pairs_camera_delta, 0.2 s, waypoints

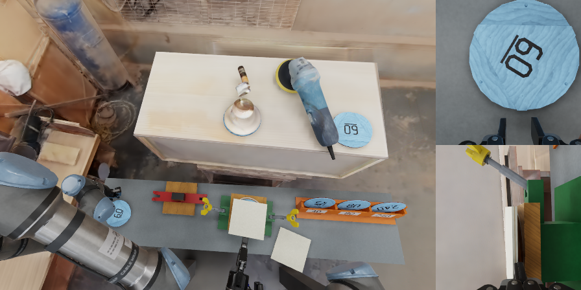R 108 378 900, 23 -89 40, 2 42 91, 0. L -489 248 1077, 4 36 93, -95 31 -8, 30. Camera 1770, -3 -35 -94

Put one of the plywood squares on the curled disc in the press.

R: position x=+2 y=-12 z=+4 rotation rx=+0.0 ry=+0.1 rz=+0.0 | L: position x=+0 y=+0 z=+0 rotation rx=+0.0 ry=+0.0 rz=+0.0 grip=+1
